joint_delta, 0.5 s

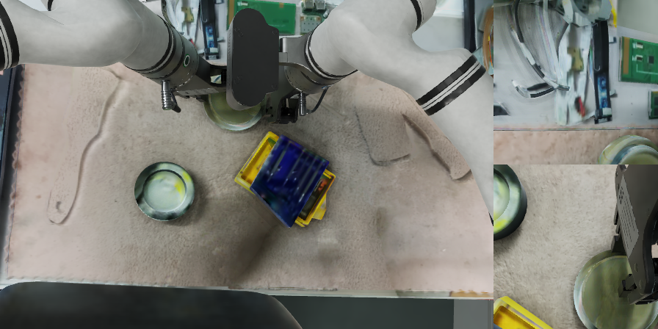R joints 51 96 -119 -72 -119 -85 130, 351 -151 26, 0 12 -99, 100 5 1, 34. L joints -76 -105 147 54 86 48 -235, 351 -78 33, 3 -42 -91, 6 -91 42, 35. Camera 140 2 864, 14 -15 -98, 3 -99 15

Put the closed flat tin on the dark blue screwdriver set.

R512516499508492499513500 L482477491470494504507499
